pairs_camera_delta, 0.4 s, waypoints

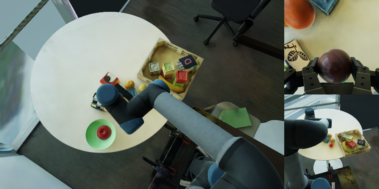R -123 78 876, -1 28 96, 76 62 -18, 48. Camera 983, 1 -28 -96

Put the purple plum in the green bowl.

position x=-107 y=+140 z=-67 rotation rx=-0.3 ry=-2.5 rz=-9.4 grip=-39
